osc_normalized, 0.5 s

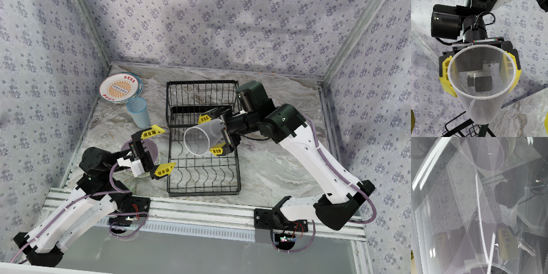R 156 -2 334, -3 82 -58, -70 -43 -57, 77. L 98 109 339, 24 -94 26, -67 -35 -66, 92. Camera -195 -22 947, 49 3 -87, 9 -100 1

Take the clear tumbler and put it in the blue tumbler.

[0.003, -0.001, -0.001, 0.000, 0.000, 0.000, -0.37, 0.000, 0.000, 0.000, 0.000, 0.000, 0.000, -1.00]
